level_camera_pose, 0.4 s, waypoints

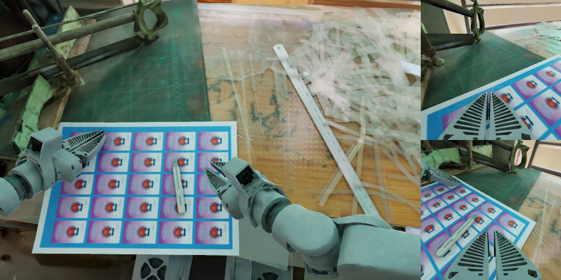R -27 745 238, -50 66 57, 75 0 66, 12. L -317 775 340, 39 60 70, 87 0 -49, 3. Camera 802, -4 92 39, 100 4 0
R493686309450566557575500566012 L421694335539560570587500451003

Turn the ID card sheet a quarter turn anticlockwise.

R486693305446562557573500569003 L420694335539560570587500451003
